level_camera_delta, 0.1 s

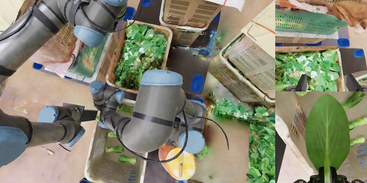R -301 912 1, -10 87 -47, 87 -15 -47, 12. L -132 508 451, -22 84 49, 34 -41 85, 65. Camera 1533, -6 98 18, 100 6 0

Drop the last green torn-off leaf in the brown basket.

R501470514499501505488 L500500500500500500501
